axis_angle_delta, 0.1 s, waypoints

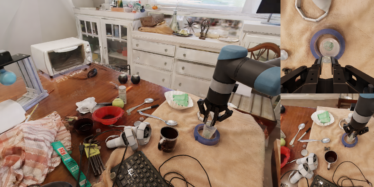R 396 -62 110, 0 1 -100, -100 9 0, 18. Camera 377 503 552, 45 -71 -54, -84 -55 2

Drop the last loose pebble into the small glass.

position: -1.0 -2.4 -1.0; rotation: -0.25 -0.67 -0.70 0.2; gripper: 0.0
